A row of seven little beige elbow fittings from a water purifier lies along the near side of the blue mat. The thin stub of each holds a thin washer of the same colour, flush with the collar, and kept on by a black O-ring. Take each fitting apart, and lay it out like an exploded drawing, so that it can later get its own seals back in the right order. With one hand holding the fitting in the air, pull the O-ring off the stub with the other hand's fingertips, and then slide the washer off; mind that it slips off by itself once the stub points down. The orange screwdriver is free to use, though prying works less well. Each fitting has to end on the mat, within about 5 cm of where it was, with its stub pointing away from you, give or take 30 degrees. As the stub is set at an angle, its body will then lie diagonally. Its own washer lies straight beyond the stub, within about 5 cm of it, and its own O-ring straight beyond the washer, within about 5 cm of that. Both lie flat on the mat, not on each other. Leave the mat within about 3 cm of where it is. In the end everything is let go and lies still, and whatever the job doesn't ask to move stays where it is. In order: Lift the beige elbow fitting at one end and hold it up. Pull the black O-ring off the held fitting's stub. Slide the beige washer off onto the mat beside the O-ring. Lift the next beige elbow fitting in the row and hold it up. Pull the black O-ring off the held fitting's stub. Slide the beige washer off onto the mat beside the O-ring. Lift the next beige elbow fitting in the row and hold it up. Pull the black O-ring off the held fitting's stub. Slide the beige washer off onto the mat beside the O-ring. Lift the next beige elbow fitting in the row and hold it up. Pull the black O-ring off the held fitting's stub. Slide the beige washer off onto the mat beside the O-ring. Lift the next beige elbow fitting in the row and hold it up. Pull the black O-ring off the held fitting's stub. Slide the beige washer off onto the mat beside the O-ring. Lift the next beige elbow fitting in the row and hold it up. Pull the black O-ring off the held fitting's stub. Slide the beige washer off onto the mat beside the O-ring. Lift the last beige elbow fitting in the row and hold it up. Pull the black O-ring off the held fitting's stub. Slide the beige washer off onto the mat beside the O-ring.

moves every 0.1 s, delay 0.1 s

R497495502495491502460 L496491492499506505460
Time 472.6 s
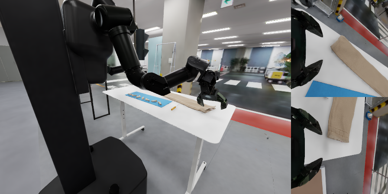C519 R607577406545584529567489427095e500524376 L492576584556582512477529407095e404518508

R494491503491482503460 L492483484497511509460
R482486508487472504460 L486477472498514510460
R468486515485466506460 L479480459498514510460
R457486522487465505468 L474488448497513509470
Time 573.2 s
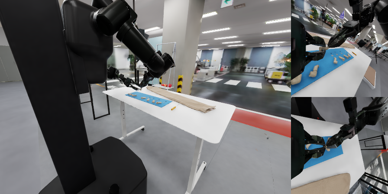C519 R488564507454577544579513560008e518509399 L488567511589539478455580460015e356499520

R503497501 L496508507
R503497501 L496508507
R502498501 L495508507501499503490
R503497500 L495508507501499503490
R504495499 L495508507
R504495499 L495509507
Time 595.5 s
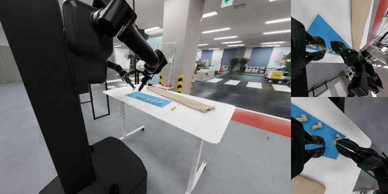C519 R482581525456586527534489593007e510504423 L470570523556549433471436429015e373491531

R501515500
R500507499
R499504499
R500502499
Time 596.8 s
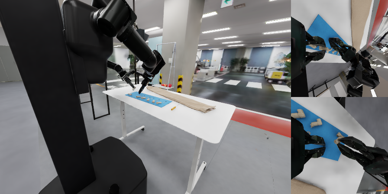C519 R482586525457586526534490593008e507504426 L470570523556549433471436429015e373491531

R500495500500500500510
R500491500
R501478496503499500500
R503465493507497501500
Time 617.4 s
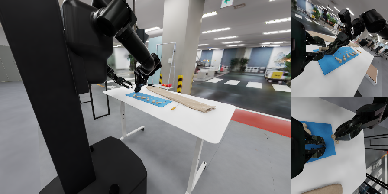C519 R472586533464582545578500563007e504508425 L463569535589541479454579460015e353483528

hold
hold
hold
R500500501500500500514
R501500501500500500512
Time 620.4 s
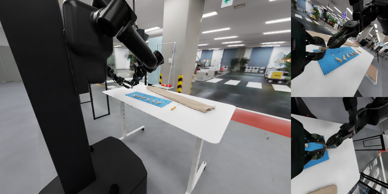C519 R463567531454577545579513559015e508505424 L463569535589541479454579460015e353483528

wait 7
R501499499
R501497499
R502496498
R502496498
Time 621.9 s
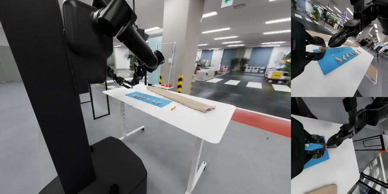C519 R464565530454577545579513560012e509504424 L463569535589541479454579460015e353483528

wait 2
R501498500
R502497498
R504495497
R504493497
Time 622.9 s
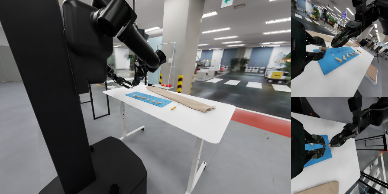C519 R468568527458579545579507561012e511504421 L463569535589541479454579460015e353483528

R497547501500498493500
R495538501499499497500
R496521503
R499515499
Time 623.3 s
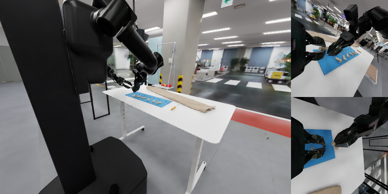C519 R468583528464582545578500563012e508507422 L463569535589541479454579460015e353483528

R500506500
R499503499e502497502
Re502497502
hold
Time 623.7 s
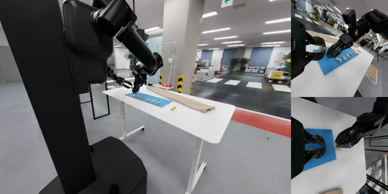C519 R468586528463582545578501563012e507508422 L463569535589541479454579460015e353483528

hold
hold
R500500501500500499507
R500500501500500500507
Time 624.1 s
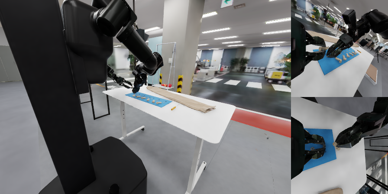C519 R468586528464582545578500563013e508507422 L463569535589541479454579460015e353483528

R500495500500500500506 L498500499495497508490
R500491500 L495499499490493516490
R506479494 L495494495486488521490
R513469487 L494494492484485525490
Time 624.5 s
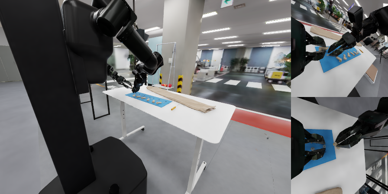C519 R468583527464582544578500563018e509506421 L461571535582554482445566449015e350479528

R524464475 L497492486484483526490
R530463465 L501491486486481526490
R536471458 L504492482488480525490
R535476458 L507493483490480522490
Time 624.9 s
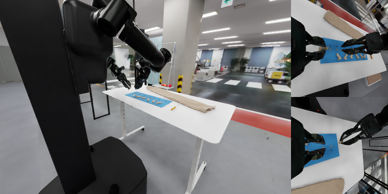C519 R478570516464582544578500563018e519503411 L457571533559580488445529422015e348473528

R521488474 L508493484494489513490
R514493483 L509495487496487514490
R512493481 L503503488496478522490
R511496486 L512502482496476522490
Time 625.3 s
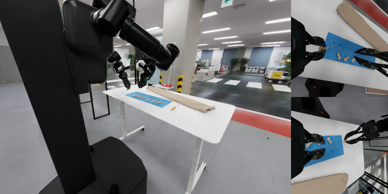C519 R487565505464582545578500563018e526499400 L456572528536593493463507407015e360478532

R503499495 L513504484498475522490
R497499500 L509510487499477520490e571536491
R497499500 L506514485499477520490e564517492
R498500500 L504521488500483515490e545508494
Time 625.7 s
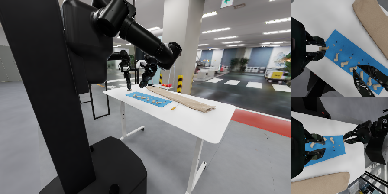C519 R489565503464582545578500563018e528498396 L458575524511599499493500400015e385490533

R499500500 L503526493501489510490e530504495
L501522496500497504490
L500514500
L502507498
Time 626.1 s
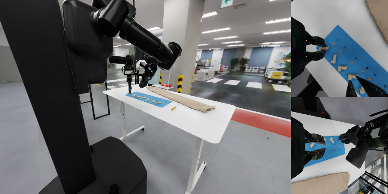C519 R489564503464582545578500563018e528498396 L459583522499600501505501400015e395492532

L502502497e501495502
L503500498e501494503
hold
hold
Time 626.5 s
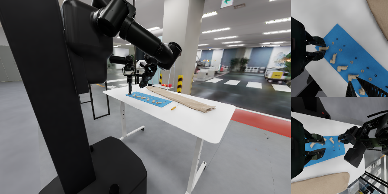C519 R489564503464582545578500563018e528498396 L459585522499600500505500400015e396491532

hold
L501499500500500499516
L501499500500500499516
R508500492495500496500 L500500500500500500514
R515500484490500493500 L500500500500500500507e502487505
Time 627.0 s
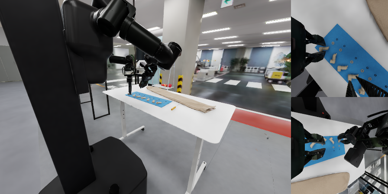C519 R489565502465583543578500563018e528497396 L459584522500600500505500400025e396490532

R529497474490499492500 L500490500e502480508
R539497465491499492500 L498478503
R551499457492500492500 L501469503499505498500
R550498456493500493500 L501465503496510496500
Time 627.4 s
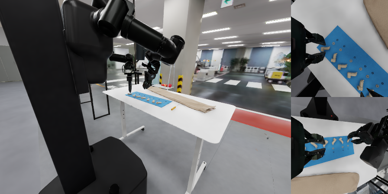C519 R500564490472591531577502563018e532490394 L459579521500600500503500400030e395485535

R552499454493501494500 L507461513494521491500e481468512
R550498455494500495500e507483464 L510459521492529486500e469452514
R550498456495500495500e504485463 L510467528493533485500e462452512
R546500457495500495500 L509472533493536485500e458458508
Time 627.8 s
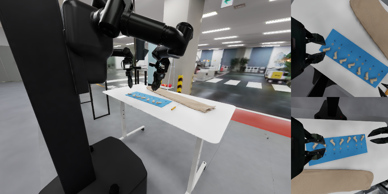C519 R520564472479595522577502564018e536482381 L462569525510599492484493402030e390476538

R537500465496501496500 L502479523495529490500e467469505
R530499474498501497500 L494485513497522495500e477480502
R516499486 L491493505499511499500e488490501
R508500494 L495499499499503500500
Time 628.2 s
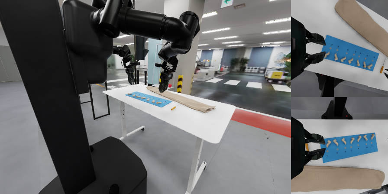C519 R533563460483597519577502563018e537477371 L464562533518597484458493410030e381468539

L498501497
L498501497
L498501497
L498501497
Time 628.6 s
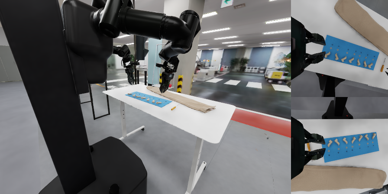C519 R534563459483597518578502563018e537476370 L464562533518597483457492410030e380467539

L499500498
hold
hold
hold
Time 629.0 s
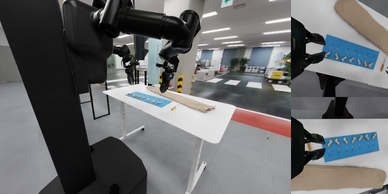C519 R534563459483597518578501563018e537476370 L463562532518597483456492410030e380467539

hold
hold
hold
hold
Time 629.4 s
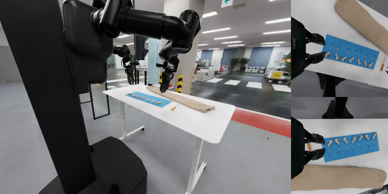C519 R534563459483597518578501563018e537476370 L463562532518597482456492411030e380467539

hold
hold
hold
hold
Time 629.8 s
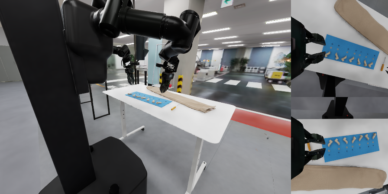C519 R534563459483597518578501563018e537476370 L463562532518597482456492411030e380467539

hold
hold
hold
hold
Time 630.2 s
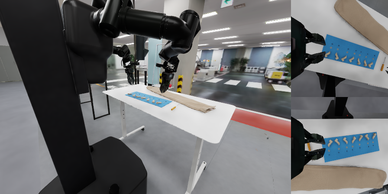C519 R534563459483597518578501563018e537476370 L463562532518597482456492411030e380467539

done
